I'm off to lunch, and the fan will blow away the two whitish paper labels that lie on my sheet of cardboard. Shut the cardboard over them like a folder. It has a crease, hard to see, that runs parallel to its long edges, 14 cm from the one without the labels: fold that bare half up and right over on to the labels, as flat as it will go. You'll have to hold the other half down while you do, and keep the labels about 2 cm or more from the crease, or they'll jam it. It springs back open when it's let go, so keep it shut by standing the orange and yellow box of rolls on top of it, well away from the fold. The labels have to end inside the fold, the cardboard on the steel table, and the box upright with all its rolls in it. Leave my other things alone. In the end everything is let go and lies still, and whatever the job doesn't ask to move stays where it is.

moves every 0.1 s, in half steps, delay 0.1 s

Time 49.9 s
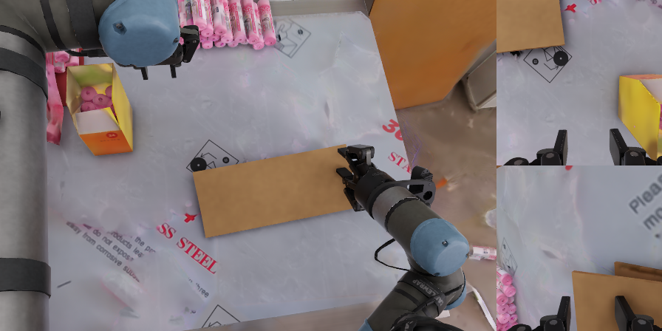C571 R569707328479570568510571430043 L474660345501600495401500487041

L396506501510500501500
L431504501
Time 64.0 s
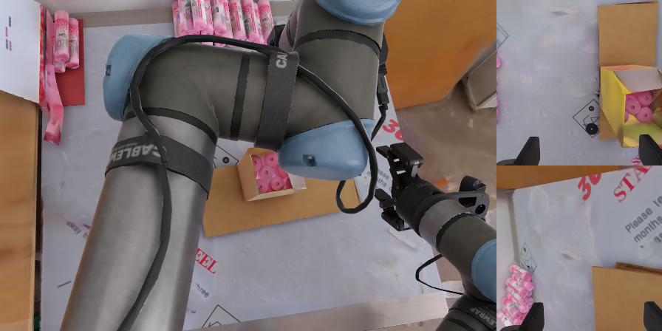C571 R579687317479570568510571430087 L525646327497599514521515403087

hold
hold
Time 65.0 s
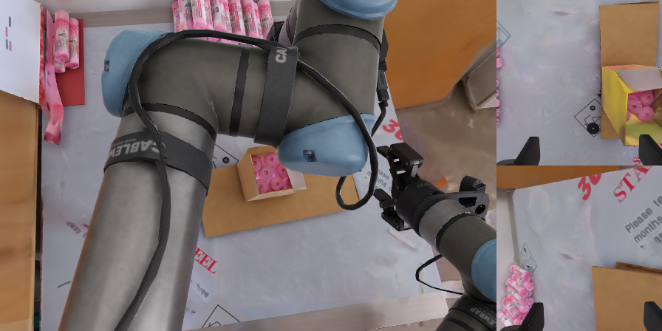C571 R579687317479570568510571430087 L525646328497599514521515403087

hold
hold
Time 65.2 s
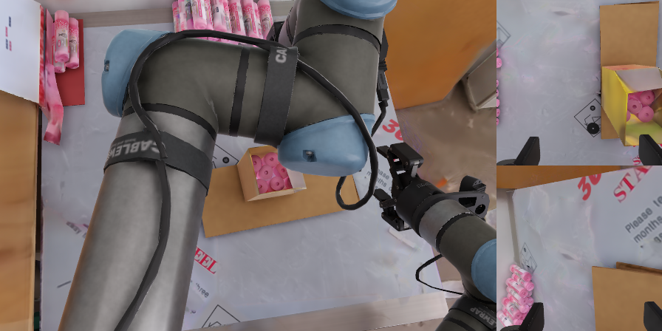C571 R579687317479570568510571430087 L525646328497599514521515403087

done
